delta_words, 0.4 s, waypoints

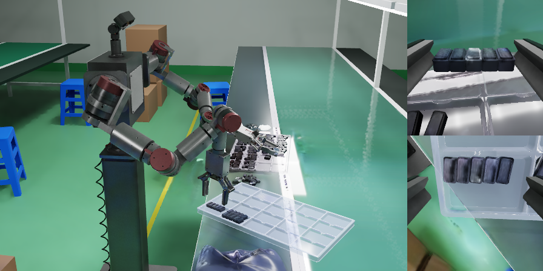R 42 803 1486, -6 100 4, 76 7 -64, 81. L 336 779 1935, 89 38 -26, -29 2 -96, 69. Camera 856, 0 34 94, 100 0 0

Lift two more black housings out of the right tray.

R open 2 L right 8 down 10 away 34 tipnear 1 ccw 4 tipleft 2 close 5
